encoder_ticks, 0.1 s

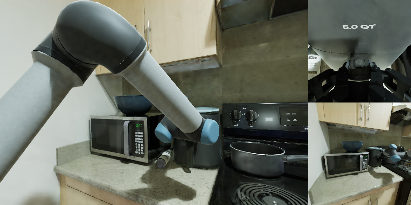R joints -206 -56 93 -167 -75 -17, 790 -169 95, 67 -5 -74, -7 -100 0, 31. Camera 5 -292 308, 92 38 0, 38 -92 -3
-298,1415,3103,148,1191,1856,31

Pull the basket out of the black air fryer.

-304,1394,3140,132,1195,1851,0
